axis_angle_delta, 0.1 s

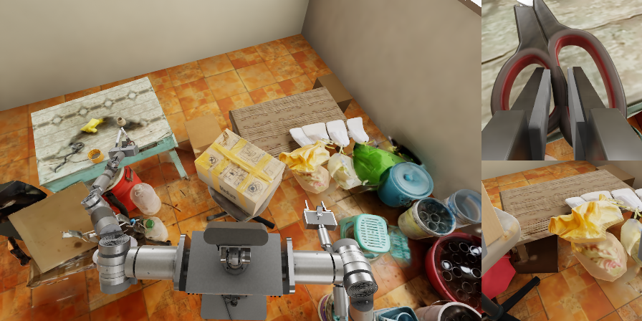R 361 -413 152, 92 0 -40, -1 -100 -4, 80. L 749 714 42, 76 13 -64, 17 -99 0, 9. Camera -92 -6 1440, 48 0 -88, 3 -100 2

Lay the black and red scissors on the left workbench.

right rotation: -0.02 0.91 -0.41 0.1
left position: 0.0 -0.1 -0.2; rotation: -0.38 -0.61 -0.70 0.3; gripper: 0.0
